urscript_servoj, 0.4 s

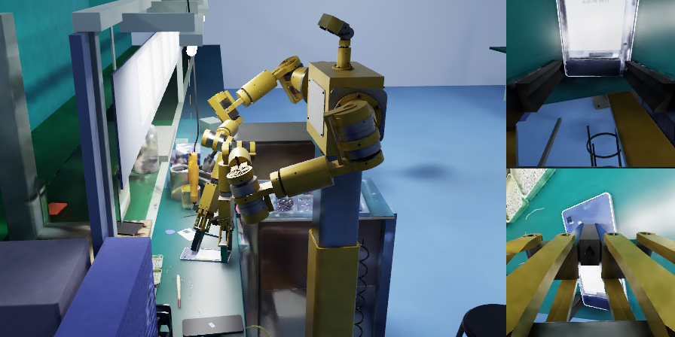R joints -31 92 18 -60 39 63 103, 455 69 28, 34 38 -86, -37 -79 -49, 0. L joints 20 87 1 -80 -70 86 -81, 350 111 11, 1 0 -100, -23 -97 0, 74. Camera 428 1713 912, -10 -93 -34, -99 10 0
servoj([-0.5433, 1.6129, 0.3179, -1.0417, 0.6865, 1.0999, 1.8022]) # right
rq_move(255) # right
servoj([0.3552, 1.5219, 0.0245, -1.3988, -1.2171, 1.4979, -1.4051]) # left
rq_move(48) # left

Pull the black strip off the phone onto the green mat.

servoj([-0.5435, 1.6129, 0.3175, -1.0424, 0.6856, 1.1000, 1.8028]) # right
servoj([0.3536, 1.5218, 0.0220, -1.4009, -1.2182, 1.5010, -1.4063]) # left
rq_move(96) # left
